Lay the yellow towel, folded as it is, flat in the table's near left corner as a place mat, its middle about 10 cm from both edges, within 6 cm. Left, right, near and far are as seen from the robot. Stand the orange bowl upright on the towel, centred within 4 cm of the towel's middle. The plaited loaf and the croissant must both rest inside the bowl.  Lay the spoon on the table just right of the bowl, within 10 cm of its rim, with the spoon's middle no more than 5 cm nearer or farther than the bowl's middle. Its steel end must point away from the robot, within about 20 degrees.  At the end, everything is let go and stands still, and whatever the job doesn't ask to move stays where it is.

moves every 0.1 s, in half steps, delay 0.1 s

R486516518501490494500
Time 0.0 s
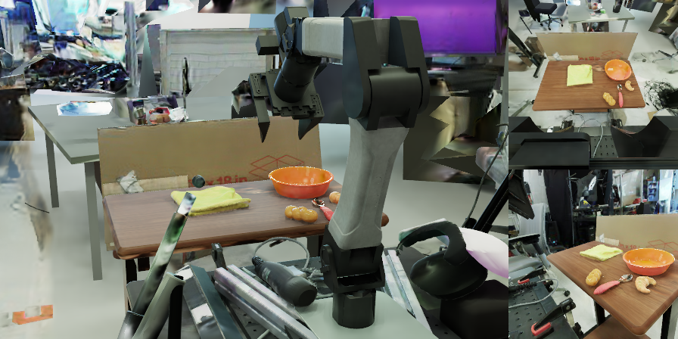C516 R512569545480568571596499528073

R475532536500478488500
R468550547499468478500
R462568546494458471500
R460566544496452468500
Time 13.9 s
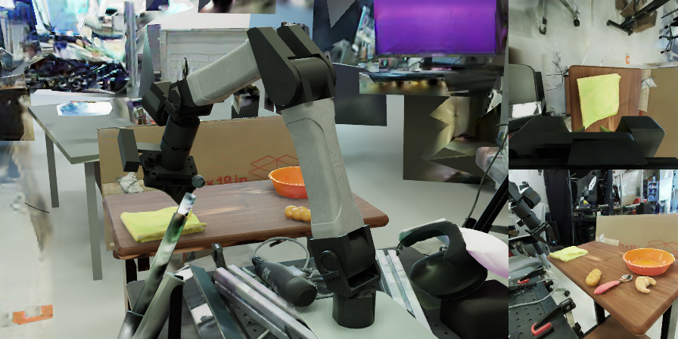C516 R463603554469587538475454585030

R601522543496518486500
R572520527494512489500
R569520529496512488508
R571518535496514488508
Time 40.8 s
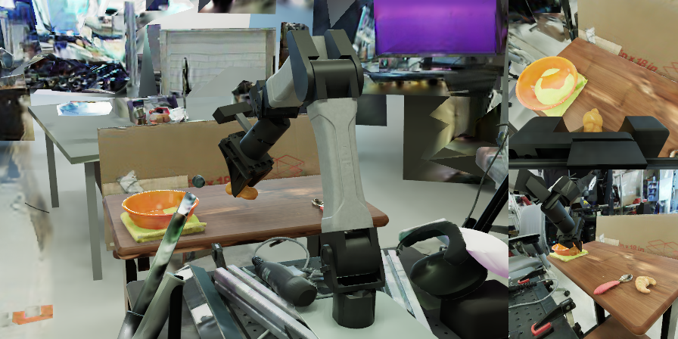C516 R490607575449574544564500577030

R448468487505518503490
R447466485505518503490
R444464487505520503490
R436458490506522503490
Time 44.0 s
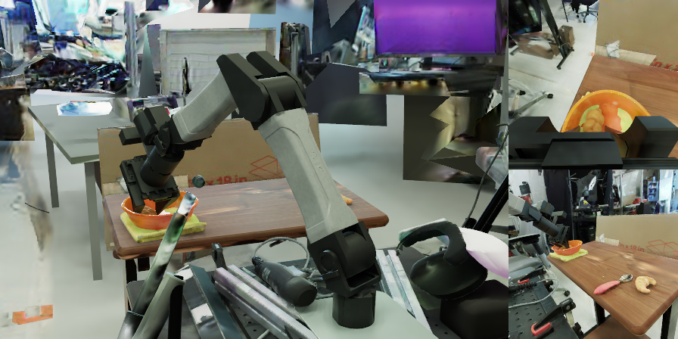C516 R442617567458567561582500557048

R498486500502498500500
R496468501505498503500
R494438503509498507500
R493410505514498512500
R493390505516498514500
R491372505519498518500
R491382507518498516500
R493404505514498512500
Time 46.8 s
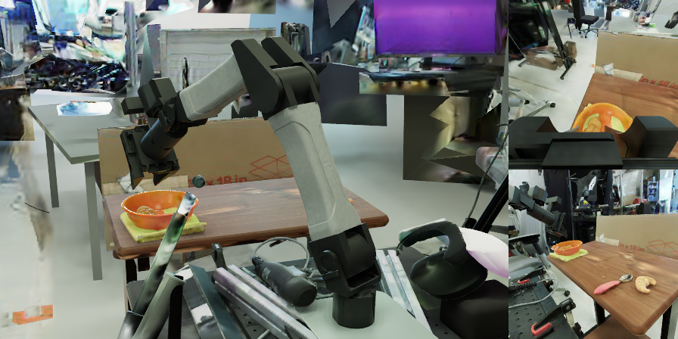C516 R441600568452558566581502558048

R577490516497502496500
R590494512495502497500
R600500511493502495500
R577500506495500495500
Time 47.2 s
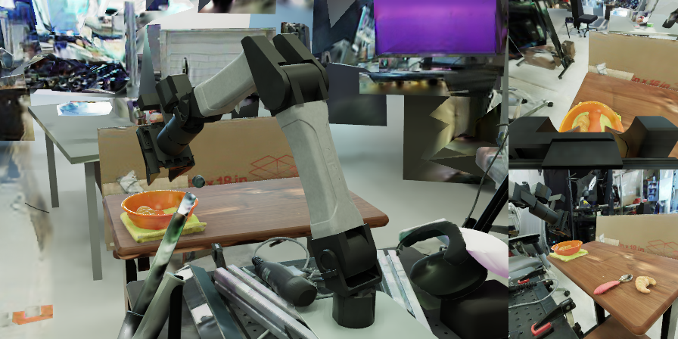C516 R450599572453559566582501557048

R577504504495500495500
R581506501493498495500
R595508503491498495500
R577504504494500497500
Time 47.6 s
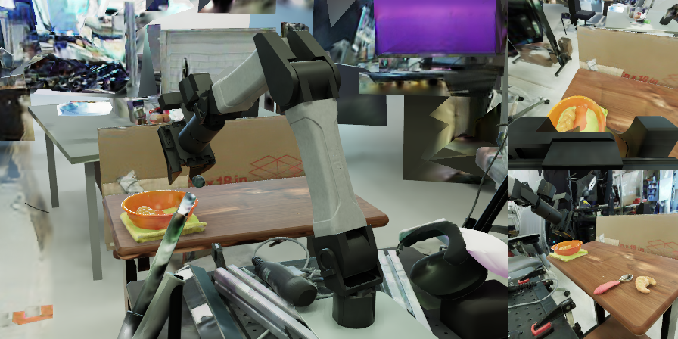C516 R461600575455562565582500557048

R577502504
R579504499494498497500
R589508500494498497500
R575504500495500497500
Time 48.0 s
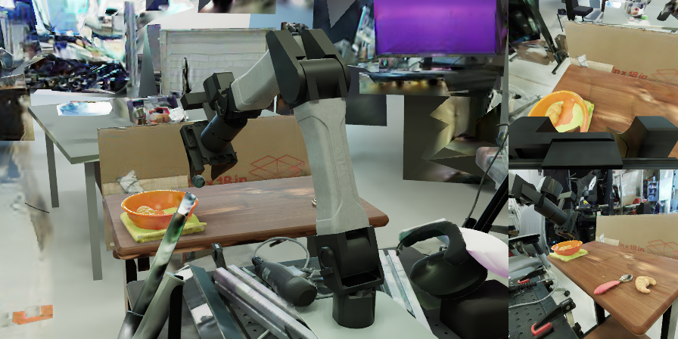C516 R473600578456563564583501556048

R574506498495500497500
R576506498494498497500
R591508500491498495500
R574504498494500497500
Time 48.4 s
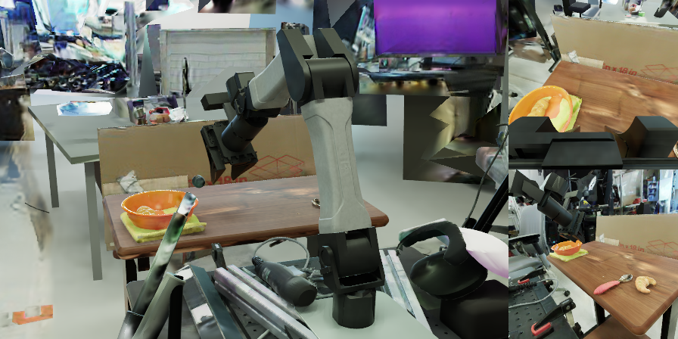C516 R484602581458566563583500555048

R571500502
R573500502498498498500
R585502505495498497500
R571500502
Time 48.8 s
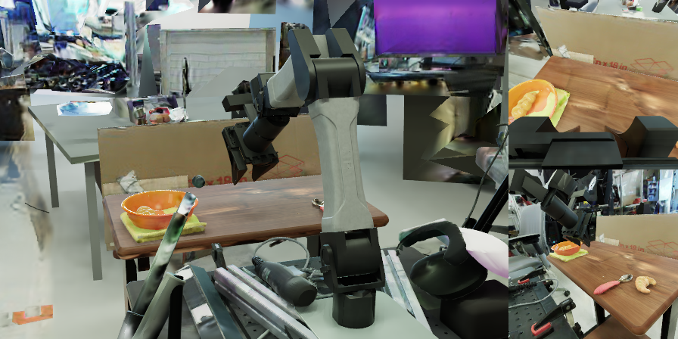C516 R495603583460568562584500555048

R568498507497498496500
R568496513498498498500
R581498519496498499500
R567498519
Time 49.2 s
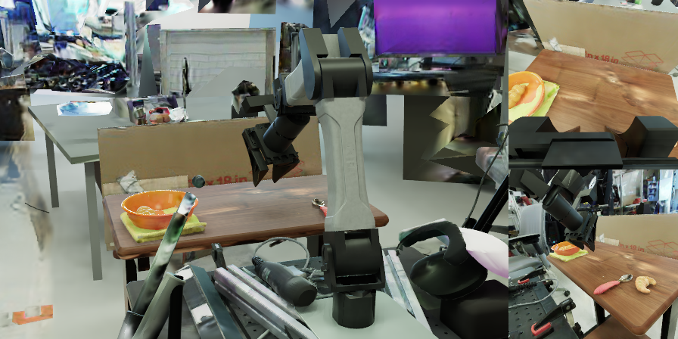C516 R506603584461570560584500554048

R567512517496500499505
R568524513492498497505
R581528515492498497500
R568522513494500497500
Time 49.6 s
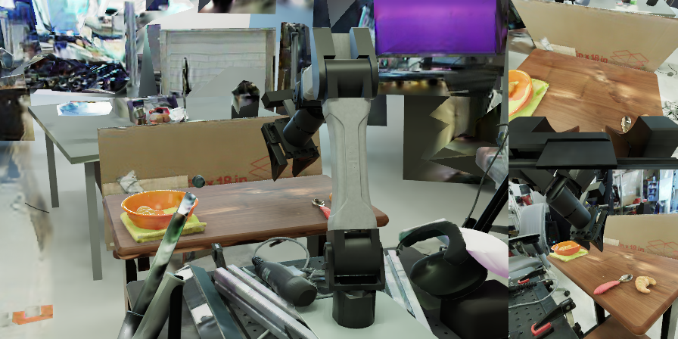C516 R517602587462571560584499554052

R571518515494500497500
R571518517494498497500
R584520521494498497500
R568522513
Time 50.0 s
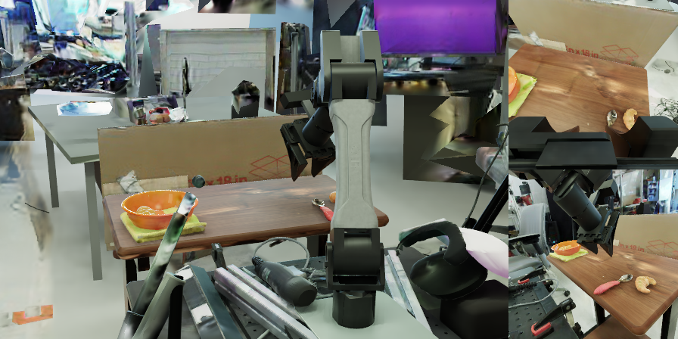C516 R528603590464573559585499553052

R568524513
R566522513494498499500
R569524515492500499500
R568524513494502499500
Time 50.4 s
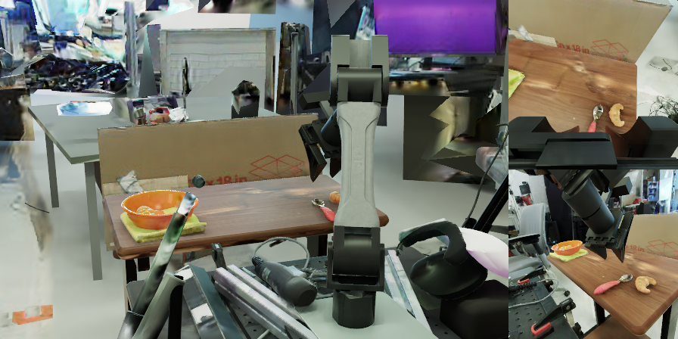C516 R539604593465574558585498553052

R558526512
R544526510
R536528509494498501500
R531528506492500501500
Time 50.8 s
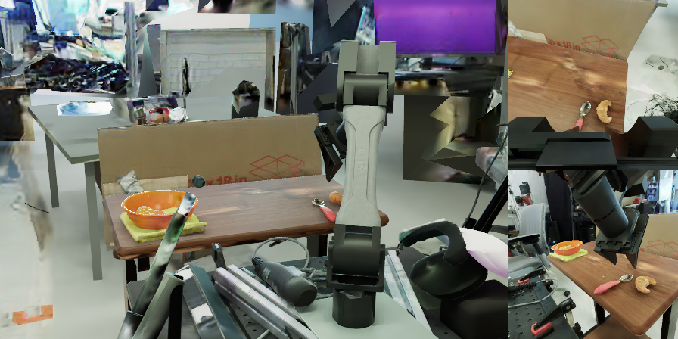C516 R547605596467575558585497553052

R529526504494500501500
R529524502
R528524500494502501500
R530526500494502501500
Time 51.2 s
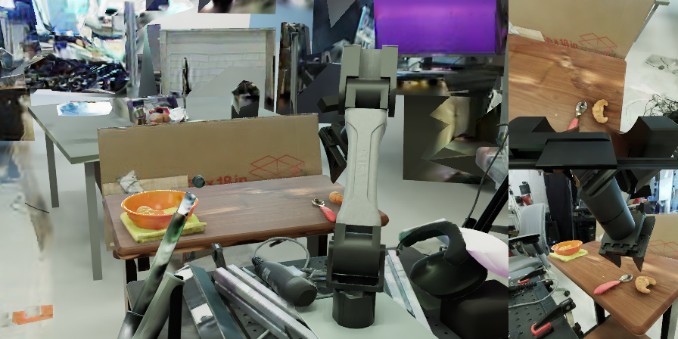C516 R549606598467575557584497554052

R528526500494502503500
R522526497492502503500
R518524496492502503500
R513522494494502503500
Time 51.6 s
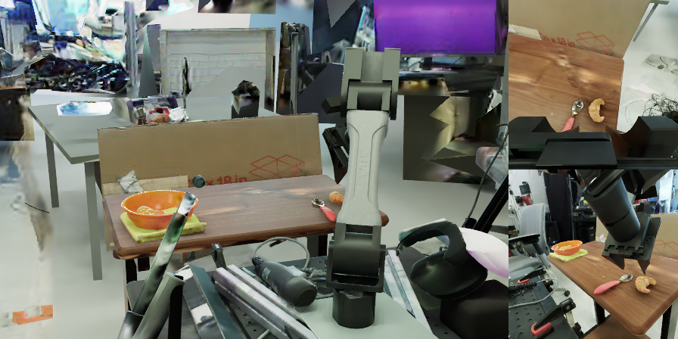C516 R552607599467575557584497554052

R513520494494502503500
R513520492494502503500
R513520494494502503500
R511518494494502503500
R507514495
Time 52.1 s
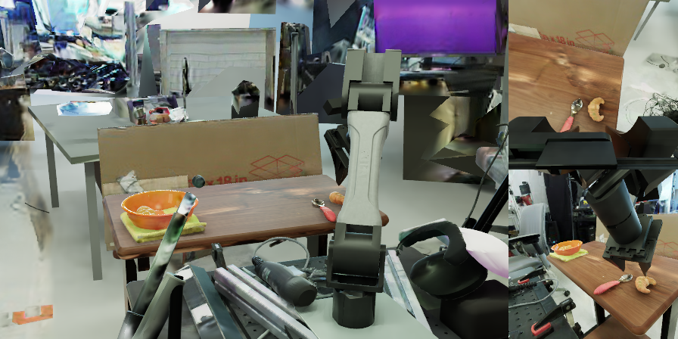C516 R553608598466576556585498553052

R502504498
hold
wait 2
R487510520502498500500
R473524540502494500500
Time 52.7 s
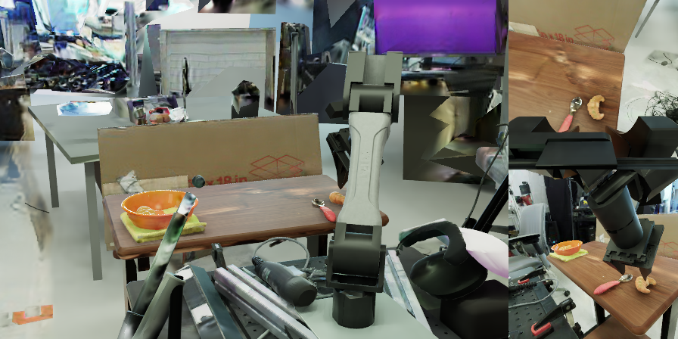C516 R553610598466576555585499553052

R466542547500494500500
R459558540496494501500
R457556528496494501500
R465544525
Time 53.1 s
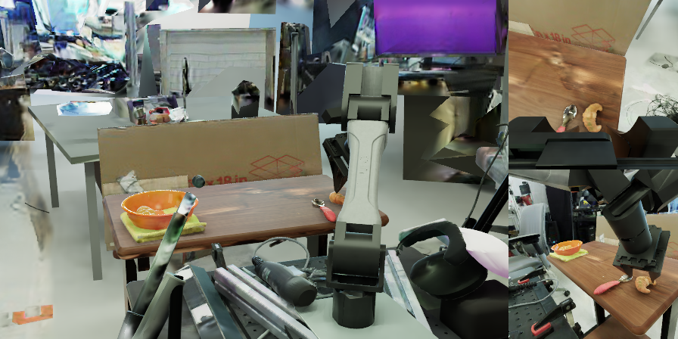C516 R551616605465576554583499555052

R477528521
R483520521
R486512514
R487510510
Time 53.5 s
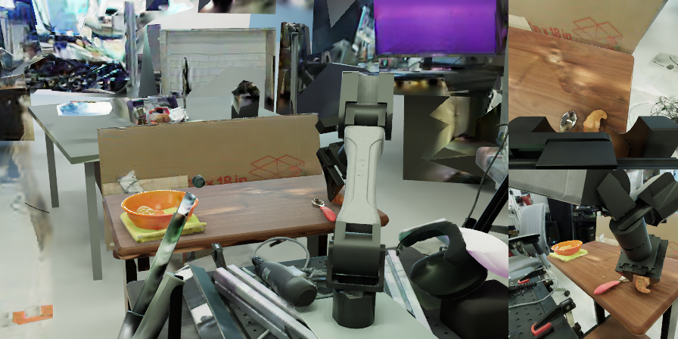C516 R549621607464576554582499557052

R487508508
R487506506
R487508506
R486508504
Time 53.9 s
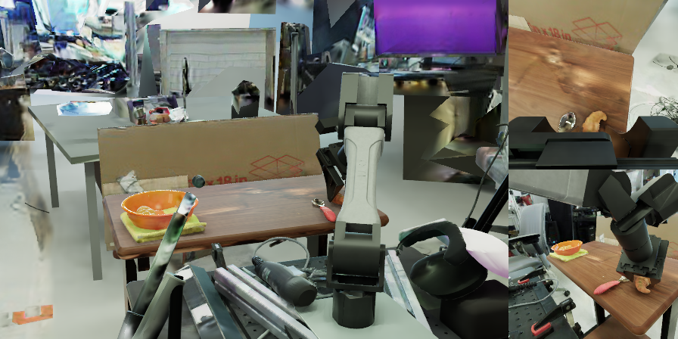C516 R548621608464576554582499557052

R490508501
R496508501
R502506500498504498460
R504506499498502498460
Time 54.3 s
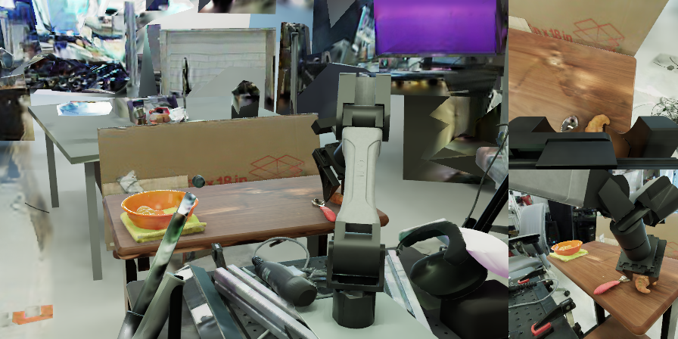C516 R547622608464576554583499556045

R504504499500502498462
R502502500500500500475
R502502498500500500475
R499502496498500500475
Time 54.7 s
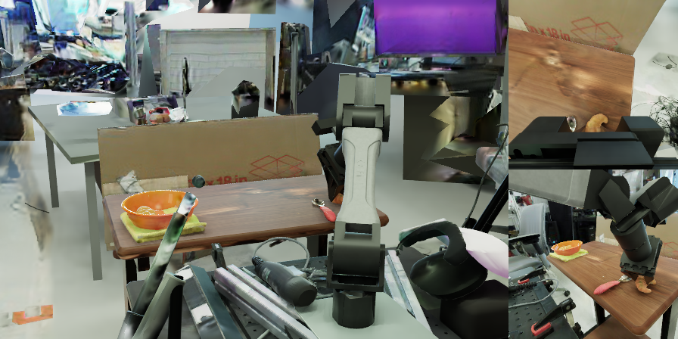C516 R547622609465576554583499555026

R499488496
R499474496
R500454498
R501436504
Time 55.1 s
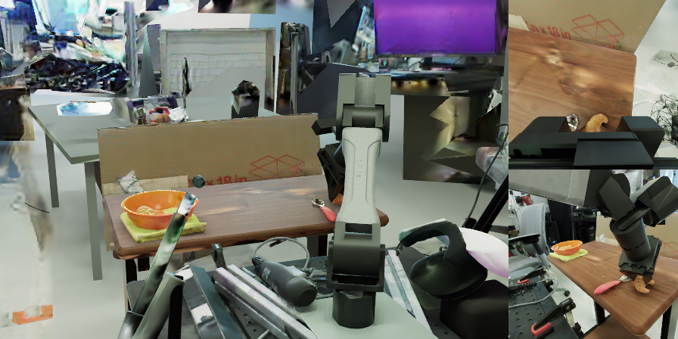C516 R547621607465578552583500555025

R501432510506500499490
R501436510508500499490
R501456508506500499490
R500470502
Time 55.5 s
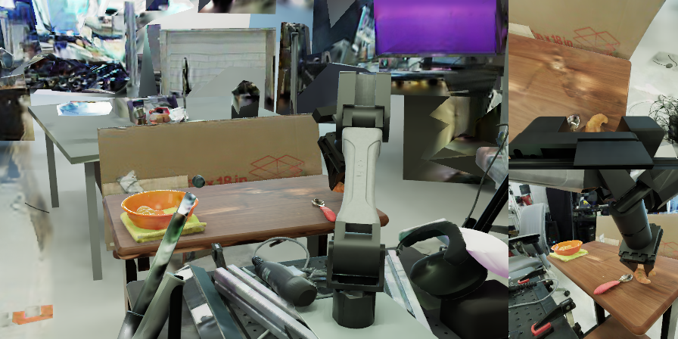C516 R547614608465577553583500555025

R501474504
R500478502
R498478502
R500480502
R500480502
R501480504
R501480504
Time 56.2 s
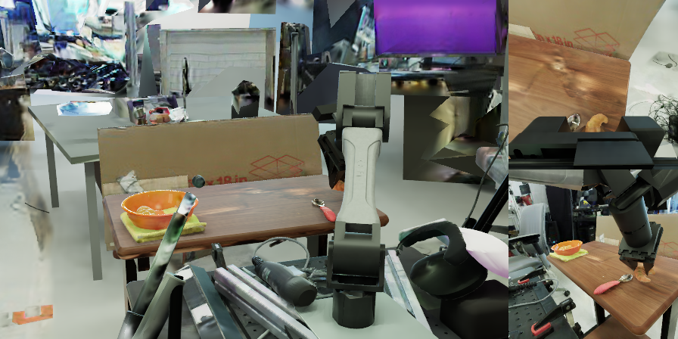C516 R547613608465578553583500555025

R501484504
R500490500
R498490500
R498490500
R500492500
R500492500
R500492500
R500492500
R498492500
R498492500
R500492500
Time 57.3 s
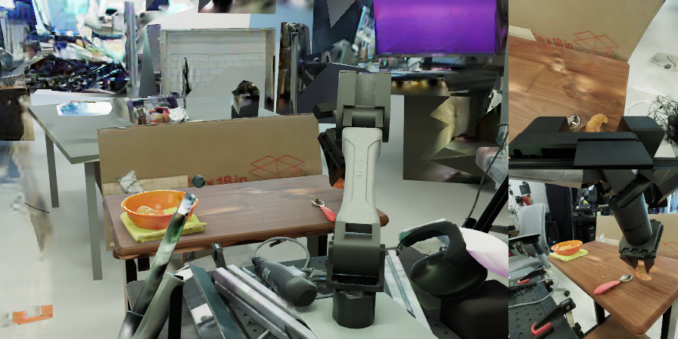C516 R547612608465577553583499555025

R500496500
hold
hold
hold
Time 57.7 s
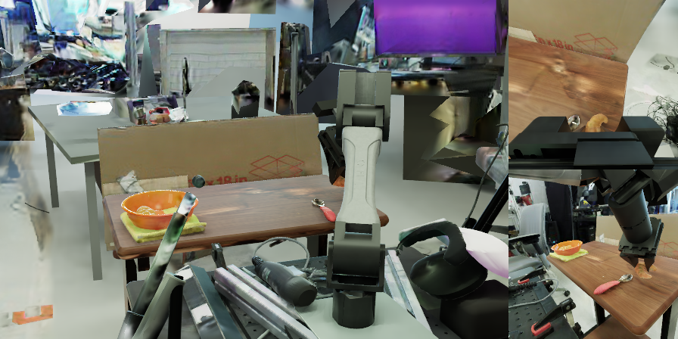C516 R547611608465577554583499555025

hold
R472498488
R444494477500498502490
R421492468
R411494466500498502490
R414500463
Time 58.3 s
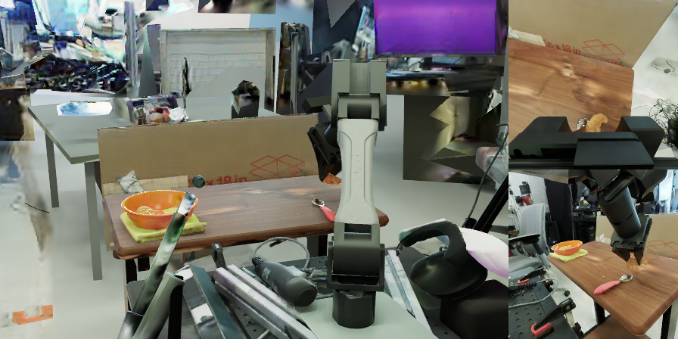C516 R538608606464575556582498557025

R424508460494504503490
R428512459494506503490
R430512461494506503490
R428510459494506503490
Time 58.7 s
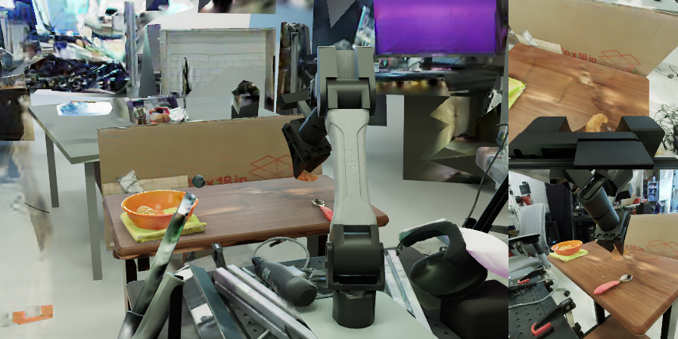C516 R524605601462573556581498558025

R426508462496506503490
R426508462496506501490
R428508461496506501490
R428508463496506501490
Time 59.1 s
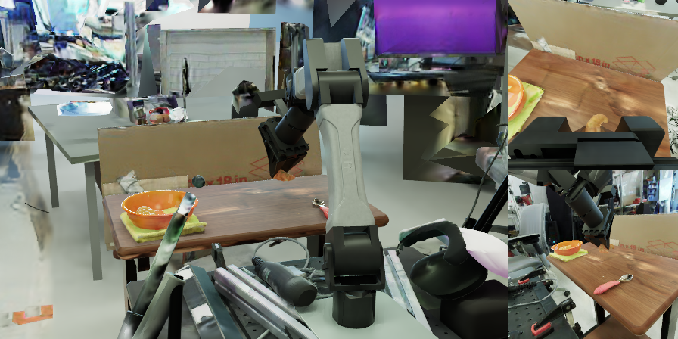C516 R510603596460572557581498558025

R430510463496506501490
R430510463496506501490
R430512463496506501490
R430512463496506501490
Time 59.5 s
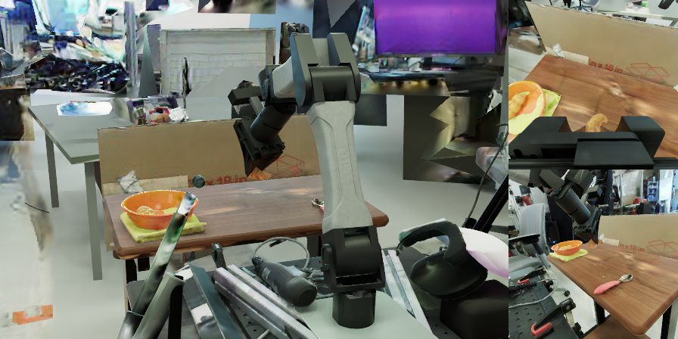C516 R496601591459571558581499559025

R433512465496506501490
R433510465496506499490
R433510465498506498490
R431510465498506500490
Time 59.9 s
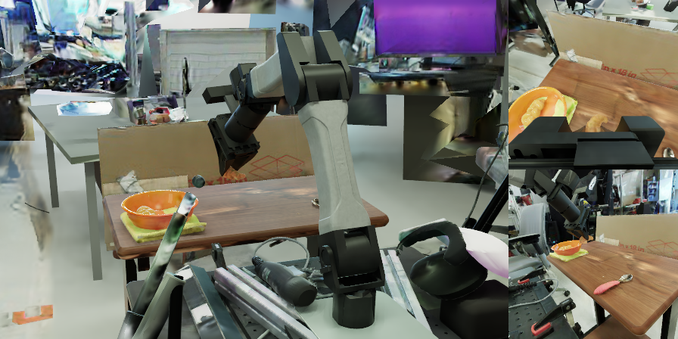C516 R482599586457570558580500560025

R431510465498508500490
R435510466498508500490
R433516469498508498490
R431520471498508500490
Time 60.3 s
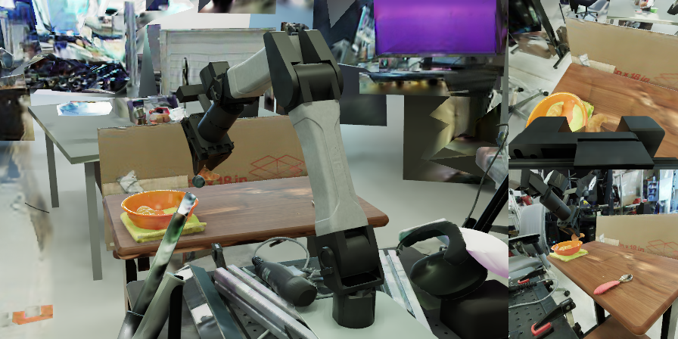C516 R468597580457569558580500560025

R432520475500506500490
R437544484500506500490
R446570489500506498490
R459590493495508497490
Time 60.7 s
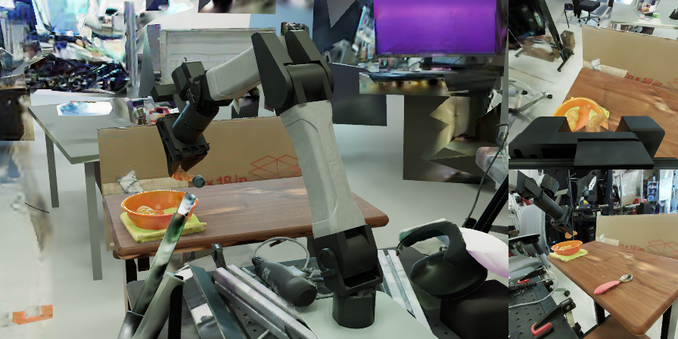C516 R455595575454565561580500560025

R483626492489508491490
R501654492484506488490
R515650492484506486490
R517636492484504486490
